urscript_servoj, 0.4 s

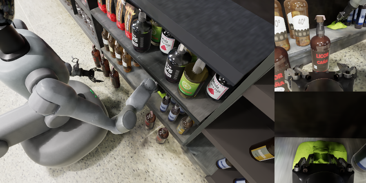R joints -21 61 -29 60 72 -26 26, 677 -229 143, 64 1 -77, 1 -100 -1, 38. L joints 70 -38 25 -90 -34 -23 -12, 347 161 147, 77 -48 -43, -53 -85 0, 96. Camera 86 -652 1302, 30 40 -87, 80 -60 0
servoj([-0.3612, 1.0721, -0.5032, 1.0416, 1.2635, -0.4463, 0.4572]) # right
rq_move(156) # right
servoj([1.2189, -0.6567, 0.4280, -1.5775, -0.5903, -0.3931, -0.2155]) # left
rq_move(2) # left

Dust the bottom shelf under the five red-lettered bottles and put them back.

servoj([-0.3522, 1.0829, -0.5073, 1.0158, 1.2582, -0.4440, 0.4501]) # right
rq_move(255) # right
rq_move(1) # left
